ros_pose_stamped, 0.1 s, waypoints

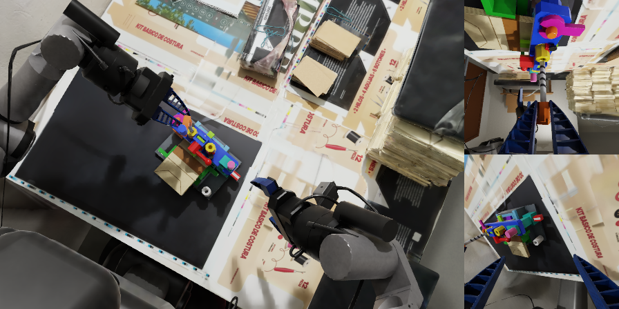R 318 -199 177, 14 55 -82, -46 -70 -55, 102. L 404 37 206, -1 -79 -62, 100 -2 0, 18. Camera 229 -168 971, 19 10 -98, 44 -90 0
right_pose: {position: {x: 0.3183, y: -0.1995, z: 0.1772}, orientation: {x: -0.921, y: 0.247, z: 0.005, w: 0.300}}
right_gripper: {position: 0.1017}
left_pose: {position: {x: 0.4041, y: 0.0368, z: 0.2064}, orientation: {x: 0.641, y: 0.631, z: -0.311, w: 0.307}}
left_gripper: {position: 0.0176}

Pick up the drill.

right_pose: {position: {x: 0.3186, y: -0.1995, z: 0.1770}, orientation: {x: -0.922, y: 0.247, z: 0.005, w: 0.300}}
right_gripper: {position: 0.1022}
left_pose: {position: {x: 0.4039, y: 0.0368, z: 0.2038}, orientation: {x: 0.644, y: 0.631, z: -0.308, w: 0.304}}
left_gripper: {position: 0.0028}
